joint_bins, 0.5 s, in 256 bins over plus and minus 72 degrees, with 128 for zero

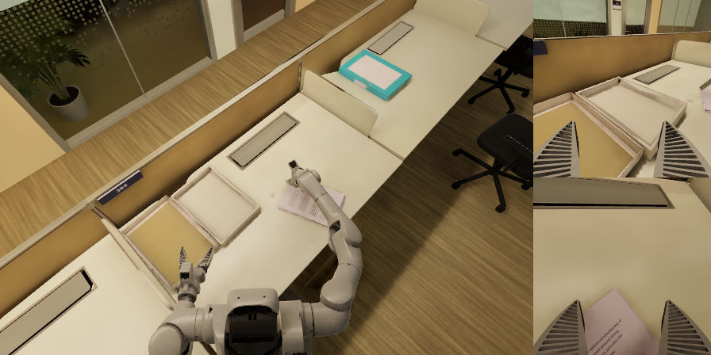R joints 5 -29 -53 -69 49 -65 -11, 751 -215 62, 57 -2 -82, 37 -88 28, 119. L joints 129 -3 -9 -163 -6 18 -6, 329 259 187, 92 -1 -40, 0 -100 1, 119. Camera -90 -42 1452, 52 0 -86, -3 -100 -1

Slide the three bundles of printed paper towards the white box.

136 138 119 150 121 136 140 252 128 128 128 128 128 128 128 251
